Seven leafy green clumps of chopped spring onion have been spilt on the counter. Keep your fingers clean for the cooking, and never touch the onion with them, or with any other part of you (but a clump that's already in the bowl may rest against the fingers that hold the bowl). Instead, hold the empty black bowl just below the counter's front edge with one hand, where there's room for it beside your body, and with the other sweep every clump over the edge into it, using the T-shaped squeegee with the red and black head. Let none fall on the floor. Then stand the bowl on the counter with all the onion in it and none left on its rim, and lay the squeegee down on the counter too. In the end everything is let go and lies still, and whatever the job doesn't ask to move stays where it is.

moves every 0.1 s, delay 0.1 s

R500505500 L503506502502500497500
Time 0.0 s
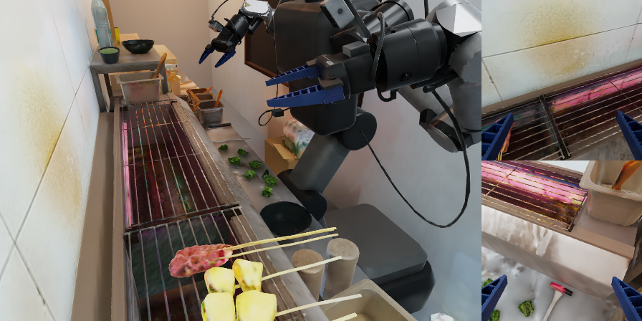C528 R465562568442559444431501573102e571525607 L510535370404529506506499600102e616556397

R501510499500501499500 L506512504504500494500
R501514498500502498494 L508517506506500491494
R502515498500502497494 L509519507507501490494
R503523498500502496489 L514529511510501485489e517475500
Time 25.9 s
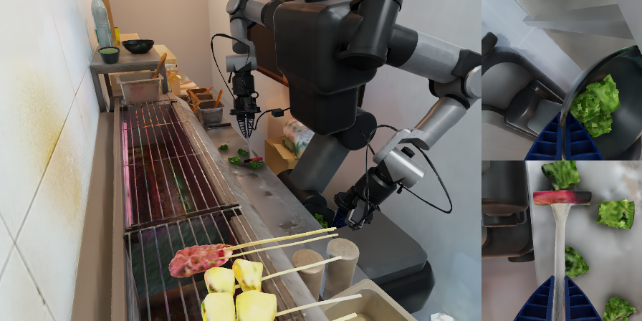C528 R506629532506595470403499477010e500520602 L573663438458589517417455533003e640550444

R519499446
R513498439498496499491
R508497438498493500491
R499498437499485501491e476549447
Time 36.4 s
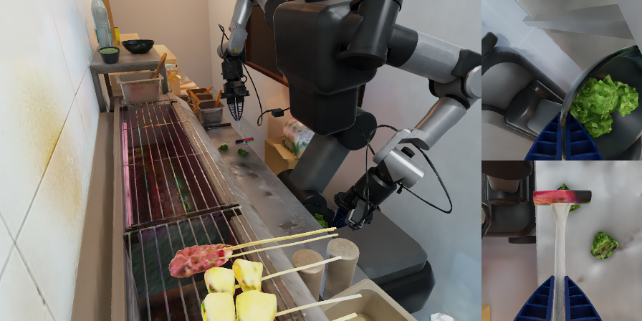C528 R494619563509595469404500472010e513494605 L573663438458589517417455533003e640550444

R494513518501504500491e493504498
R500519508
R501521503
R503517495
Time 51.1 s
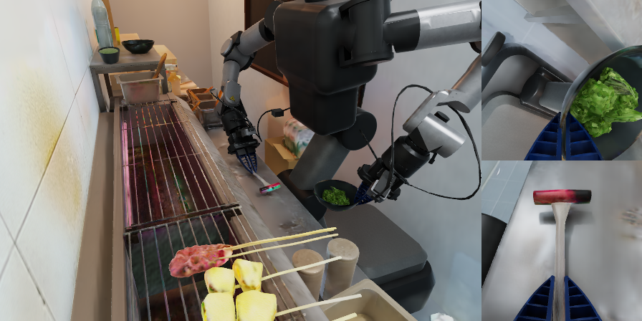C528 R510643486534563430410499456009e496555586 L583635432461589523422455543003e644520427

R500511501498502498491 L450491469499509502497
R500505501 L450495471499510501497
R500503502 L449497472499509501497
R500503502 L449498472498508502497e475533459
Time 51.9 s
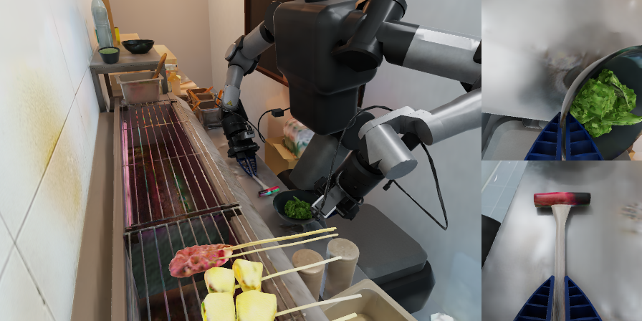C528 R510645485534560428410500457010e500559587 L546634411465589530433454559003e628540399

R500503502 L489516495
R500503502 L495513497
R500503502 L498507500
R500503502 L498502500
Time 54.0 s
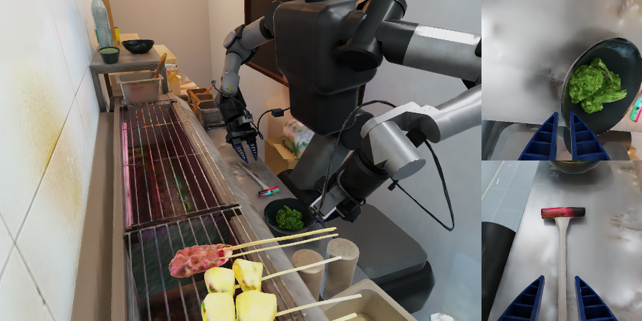C528 R508629491534561428409501458030e498547594 L548625404465589531434454559011e628534397

R498485503 L507486494
R500492501 L504493498
R500496500 L502498500
R500498499
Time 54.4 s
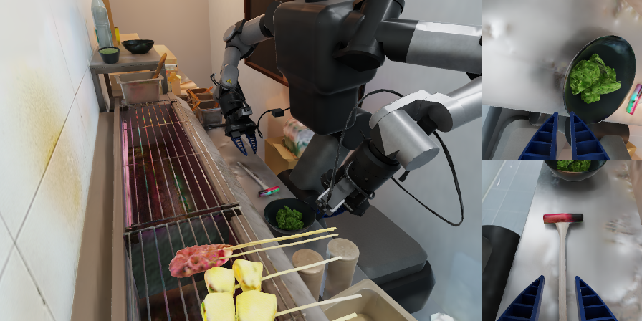C528 R508626492534561428409500458030e498543596 L550622403466589530434454560011e629530399

R500498499
R500498499
hold
hold
hold
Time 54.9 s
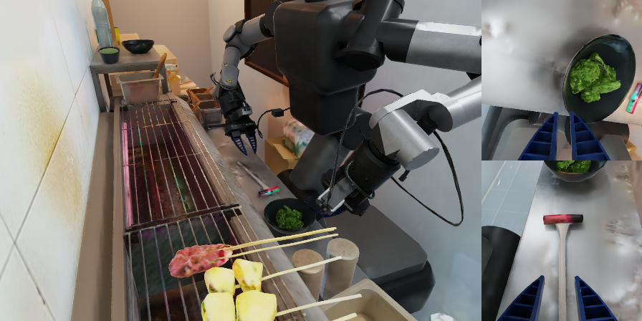C528 R508626492534561428409500458030e498543596 L550622403466589530434454560011e629530399

hold
hold
hold
hold
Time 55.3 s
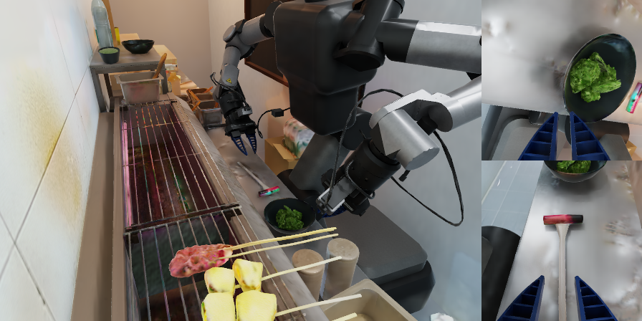C528 R508626492534561428409500458030e497543596 L550622403466589530434454560011e629530399

hold
hold
hold
hold
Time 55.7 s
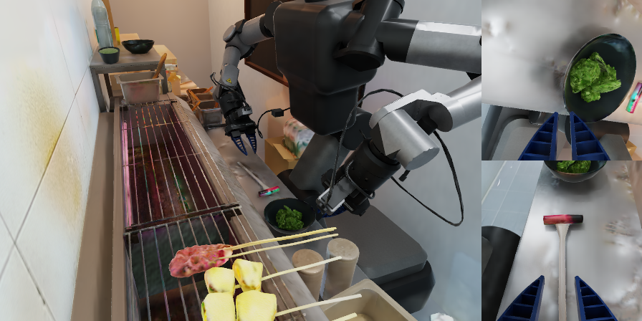C528 R508626492534561428409500458030e497543596 L550622403466589530434454560011e629530399

hold
hold
hold
hold
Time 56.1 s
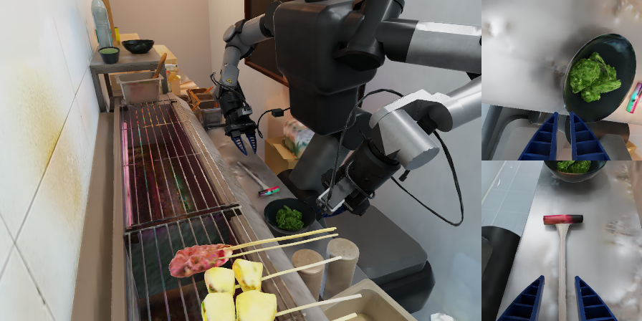C528 R508626492534561428409500458030e497543596 L550622403466589530434454560011e629530399

done
